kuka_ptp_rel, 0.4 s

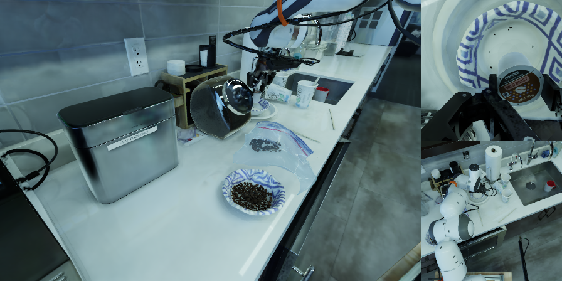R joints 19 42 -26 -83 25 131 -16, 769 -6 94, 19 3 -98, -3 100 2, 50. Camera 81 566 402, 75 -38 -54, -44 -90 1

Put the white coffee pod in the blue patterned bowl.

PTP_REL {A1 -0.36, A2 1.82, A3 0.56, A4 -0.15, A5 0.67, A6 1.68, A7 -0.66}
GRIP(9.8)
